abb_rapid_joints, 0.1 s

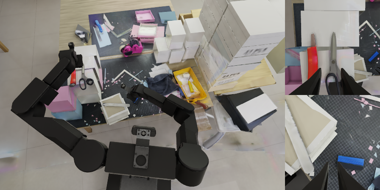R joints -57 4 78 -68 -54 9 59, 471 129 140, 17 41 -90, 94 -33 2, 15. L joints 98 -62 -91 88 89 40 -78, 509 436 411, 33 8 -94, 25 -97 1, 34. Camera -84 -2 1266, 45 3 -89, 10 -99 2
T_ROB_R: MoveAbsJ [-56.9,3.9,77.8,-68.4,-53.8,8.6,59.3], vmax, fine, tool0;
T_ROB_R: g_MoveTo 15.1;
T_ROB_L: MoveAbsJ [98.2,-62.5,-91.3,88.4,89.0,40.4,-77.7], vmax, fine, tool0;
T_ROB_L: g_MoveTo 33.7;

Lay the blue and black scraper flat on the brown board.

T_ROB_R: MoveAbsJ [-54.5,7.3,74.0,-70.1,-51.9,6.1,58.4], vmax, fine, tool0;
T_ROB_R: g_MoveTo 10.6;
T_ROB_L: g_MoveTo 34.8;
